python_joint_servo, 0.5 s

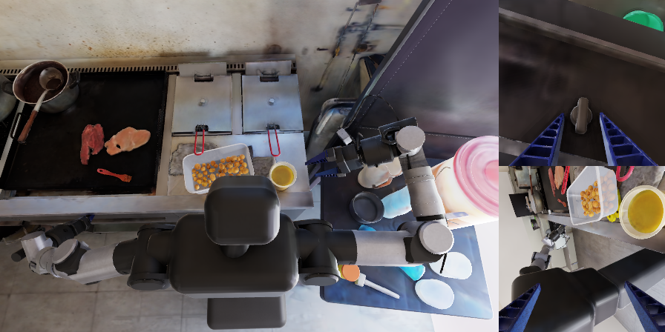R joints 9 -93 -27 -98 -156 92 -75, 251 -256 464, -1 87 -49, -10 -49 -87, 102. L joints 8 68 -10 -25 148 61 -11, 180 685 86, 53 -7 -84, -21 95 -21, 45. Camera -39 -37 1279, 35 -1 -94, -3 -100 0
right.servo_j([0.157, -1.632, -0.480, -1.713, -2.724, 1.611, -1.303])
right.gripper.move(0.102)
left.servo_j([0.148, 1.189, -0.167, -0.437, 2.580, 1.062, -0.201])
left.gripper.move(0.045)

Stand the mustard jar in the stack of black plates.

right.gripper.move(0.103)
left.servo_j([0.531, 1.255, 0.002, -0.694, 2.720, 1.041, -0.175])
